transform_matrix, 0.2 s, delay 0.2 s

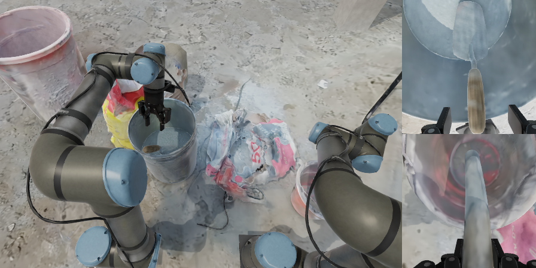R 390 -623 324, 10 1 -99, -12 99 0, 34. L 448 150 433, -43 6 -90, -39 -91 13, 66. Camera -97 -43 1245, 54 0 -84, 3 -100 1
right matrix: -0.988 -0.115 0.103 0.390 -0.114 0.993 0.014 -0.623 -0.104 0.002 -0.995 0.324; gripper: 0.034
left matrix: 0.814 -0.389 -0.431 0.448 -0.407 -0.912 0.056 0.150 -0.414 0.130 -0.901 0.433; gripper: 0.066

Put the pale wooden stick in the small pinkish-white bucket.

right matrix: -0.987 -0.123 0.103 0.388 -0.122 0.992 0.016 -0.624 -0.104 0.003 -0.995 0.223; gripper: 0.000
left matrix: 0.814 -0.400 -0.421 0.417 -0.414 -0.908 0.060 0.155 -0.407 0.125 -0.905 0.367
